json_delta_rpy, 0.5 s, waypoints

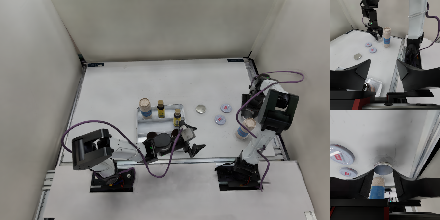R 309 -422 32, 4 -2 -100, -25 -97 0, 57. L 128 -107 172, 35 -94 -2, -94 -35 -1, 85. Camera -189 35 950, 51 1 -86, -2 -100 -2

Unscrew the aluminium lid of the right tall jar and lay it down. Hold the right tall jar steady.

{"right": {"position": {"x": -12.4, "y": 0.5, "z": -15.5}, "rotation": {"roll": 0.9, "pitch": 2.5, "yaw": -0.7}, "grip": 0.18}, "left": {"position": {"x": -2.2, "y": 1.5, "z": 8.9}, "rotation": {"roll": -1.2, "pitch": -0.2, "yaw": -0.2}, "grip": 1.00}}
